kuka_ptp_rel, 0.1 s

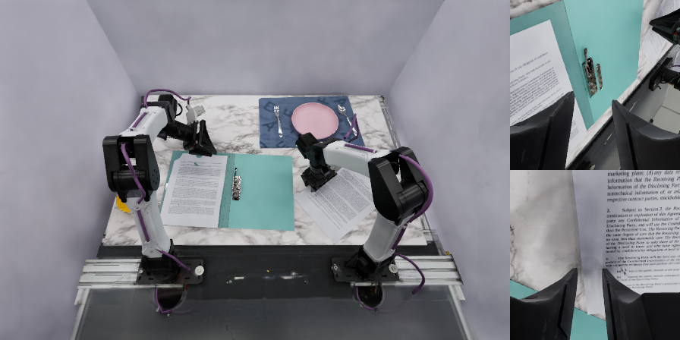R joints 26 107 65 -46 17 80, 295 -176 17, 14 -24 -96, -82 -57 2, 27. L joints 2 120 95 -60 49 7, 388 196 118, 8 -75 -66, -17 -66 73, 39. Camera -108 44 852, 49 -1 -87, -1 -100 0

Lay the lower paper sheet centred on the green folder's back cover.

R: PTP_REL {A1 -0.01, A2 -0.02, A3 -0.01, A4 0.12, A5 -0.07, A6 0.00}
R: GRIP(27.8)
L: GRIP(40.0)
